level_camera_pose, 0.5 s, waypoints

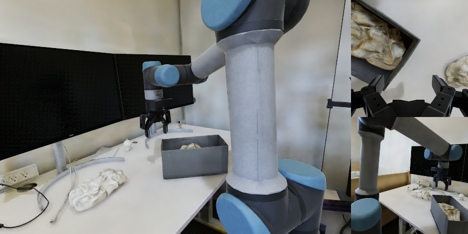R -94 258 792, 0 100 0, -79 0 -61, 80. Camera 441, -1 23 97, 100 5 0
R477565448500600500421500439080

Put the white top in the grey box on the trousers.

R428577421500600500450500413080
